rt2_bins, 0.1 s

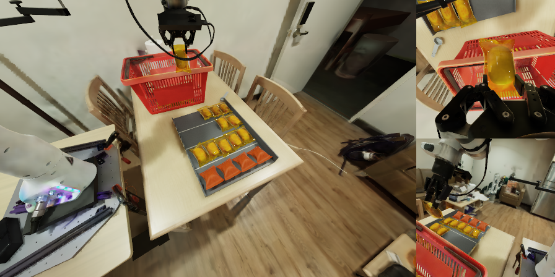R 589 218 364, 7 36 -93, -96 29 4, 52. Camera 385 -421 575, 29 53 -80, 88 -48 -1

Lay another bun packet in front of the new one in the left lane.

0 130 125 105 142 125 133 104
